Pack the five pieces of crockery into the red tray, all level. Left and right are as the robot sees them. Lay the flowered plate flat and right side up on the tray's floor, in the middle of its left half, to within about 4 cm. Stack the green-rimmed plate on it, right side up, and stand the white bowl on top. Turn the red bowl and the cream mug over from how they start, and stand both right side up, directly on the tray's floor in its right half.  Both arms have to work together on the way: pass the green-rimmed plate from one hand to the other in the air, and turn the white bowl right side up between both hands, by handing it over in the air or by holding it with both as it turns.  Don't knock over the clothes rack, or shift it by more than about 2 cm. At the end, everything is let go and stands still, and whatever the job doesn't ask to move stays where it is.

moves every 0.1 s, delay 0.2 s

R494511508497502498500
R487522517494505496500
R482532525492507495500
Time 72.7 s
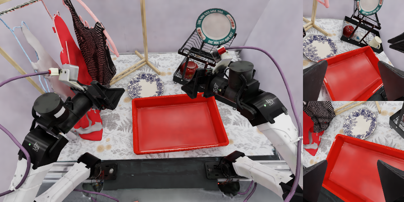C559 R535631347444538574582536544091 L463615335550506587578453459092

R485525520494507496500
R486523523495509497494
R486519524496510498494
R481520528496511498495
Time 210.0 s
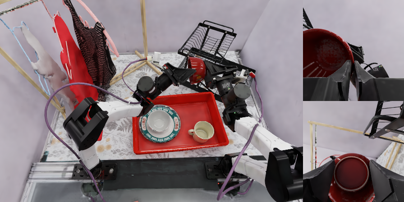C559 R555637376479485597510598518064 L537630366576464554505420440007

R498501499
R498501499
R498501499
R498501499
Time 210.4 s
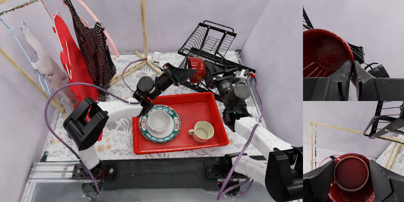C559 R555637376479485597510598518064 L537630366576464554505420440007

R498501499
R498501499
R498500499
R498500499
R498500499
R498500499
R498500499
R498500499
R498500499
R498500499
R498500499
R498500499
R498500499
R498500499
R498500499
R498500499
hold
R498500499500499500522
R498500499500499500522
R498500499500499500521
R502500501 L499496499
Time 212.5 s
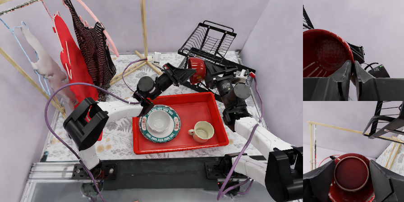C559 R554637376478485596509598517073 L537630366576465554506420440007

R502500501 L499495499
R502500501 L499495499
R502500501 L499495499
R511500495 L499495499
R520500490 L499495499
R528500484 L499500495506504503494
R533500482 L497504494510507509494
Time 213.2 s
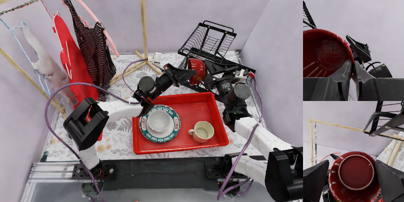C559 R554637374476485596509598518085 L538631365578466553506420440007

R542501491499509499500 L495508493513508513494
R550503500498517500500 L493511495514508516494
R549505507497520500500 L492511498513506516494
R554511510495524500500 L492507495513507515494
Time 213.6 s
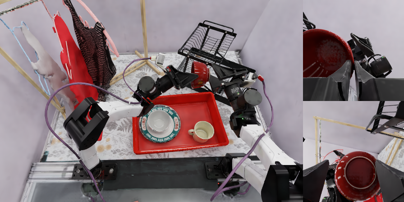C559 R561635369475482595509597521085 L539633362584468544506425434007

R560514512494527501500 L493502491515509514494
R560514512494528501500 L492496491515508512494
R565513511495530501500 L491491491516508512494
R568513511495531501500 L490486491518509511494
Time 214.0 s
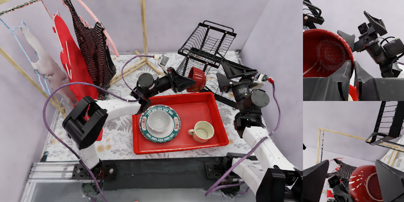C559 R571634369486481597511597521085 L539641361592480534511431429007

R565512510495530500500 L490481492517508509494
R568513509495532500500 L489479491518508509494
R569512509495532500500 L489480490519509510494
R567510508496531499500 L489480491518508509494
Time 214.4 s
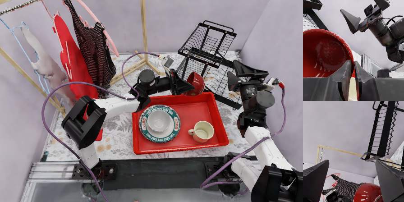C559 R582634371503481598512598518085 L539647358597491522513439422007

R570507507497532499500 L488482491518509510494
R571501505498533498500 L488485491519509511494
R567496503500531498500 L488485492517508510494
R554491501501526497500 L488488491518509512494
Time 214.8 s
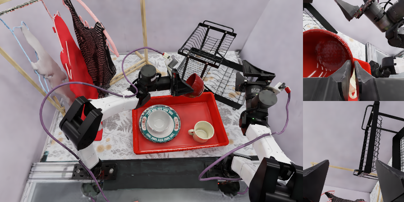C559 R595639373521486597513598511085 L538648356599501512511449415007

R540487499502520496500 L487490489519511513494
R531486498502516496500 L487493487521513516494
R529488498501515496500 L486495485522514517494
R528489498501514497500 L488500484521515518494
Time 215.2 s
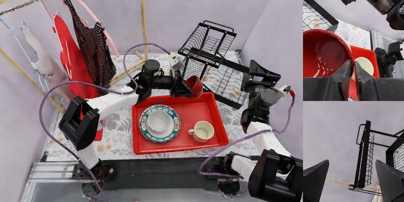C559 R602640375533487594514599508085 L538650354599513503508460409007

R527490498501514497500 L489507483520516519494
R524492498500512498500 L494514482518517521494
R518497498500510499500 L498523482517517522494
R512500498499507500500 L499532485515517524494
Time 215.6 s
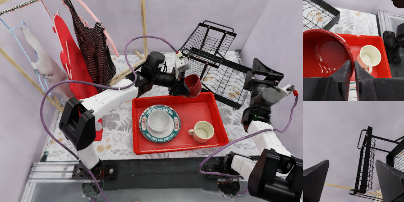C559 R606637375538485591517598509085 L537649353596529496502480402007

R507504499499504500500 L496537487515515525494
R503503500 L495534489516515525494
R500503500 L493530489516515524494
R499502500 L493526489517515524494
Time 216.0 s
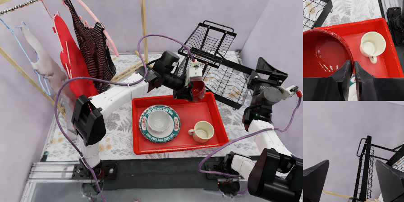C559 R609637374544484588519598508085 L541655349587548487489493401007

R498501500 L493526489516515523494
R498501500 L492527490516515524494
R498501500 L491527490515514524494
R498501500 L491533493512511520494
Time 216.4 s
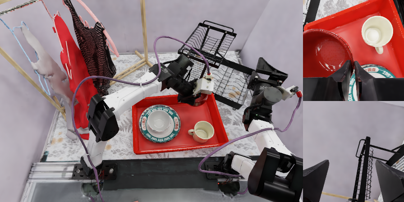C559 R610637374545485588519598507085 L544663347574566485475506403007

R498501500 L491538494509509517494
L493542497506506512494
L496546500503503508494
L496540501502502506494
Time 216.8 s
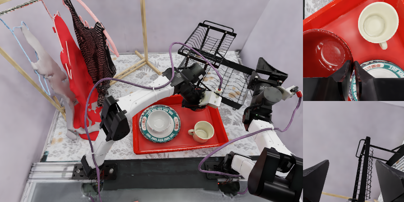C559 R610637374545485588519598507085 L547672344561578486463512408007

L497536502501501504494
L499530503
L498530502
L497532501
